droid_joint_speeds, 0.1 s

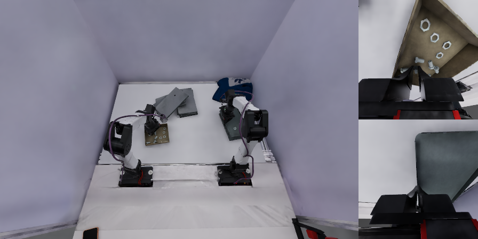R joints 1 109 79 -54 -1 -9, 339 -298 54, 9 2 -100, 18 -98 -1, 2. L joints -15 95 54 -40 8 37, 269 230 24, 11 -19 -98, -80 -61 3, 15. Camera -167 40 969, 50 -1 -87, -1 -100 0

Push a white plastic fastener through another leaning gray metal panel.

[0.00, 0.01, -0.04, 0.04, -0.01, -0.01, 1.00, -0.16, -0.01, 0.51, -0.53, 0.07, 0.38, 1.00]
